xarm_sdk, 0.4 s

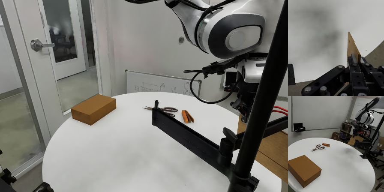R 640 -425 192, 18 -9 -98, 80 -56 20, 4. Camera 108 -379 473, 79 45 -42, 49 -87 0
arm.set_servo_cartesian([639.5, -424.5, 191.9, 168.2, -1.7, 55.5])
arm.set_gripper_position(39)

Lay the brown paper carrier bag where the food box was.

arm.set_servo_cartesian([692.2, -457.5, 192.2, 159.6, -2.2, 55.7])
arm.set_gripper_position(0)
